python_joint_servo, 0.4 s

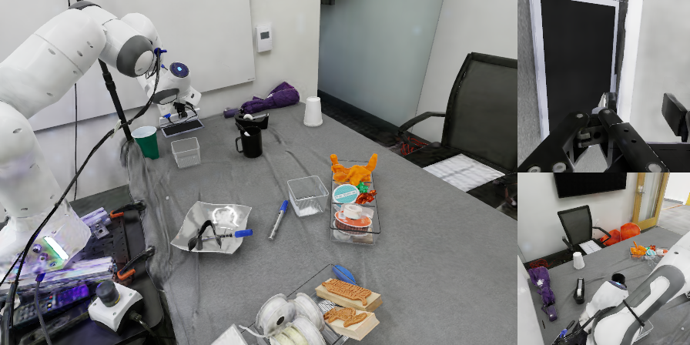R joints 22 61 37 -91 24 172 8, 468 652 85, -1 68 -74, -2 74 68, 45. Camera 252 -727 635, 33 75 -57, 89 -44 -7
arm.servo_j([0.384, 1.064, 0.640, -1.583, 0.413, 3.010, 0.145])
arm.gripper.move(0.045)

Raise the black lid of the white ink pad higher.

arm.servo_j([0.388, 1.046, 0.627, -1.592, 0.414, 2.995, 0.173])
arm.gripper.move(0.040)
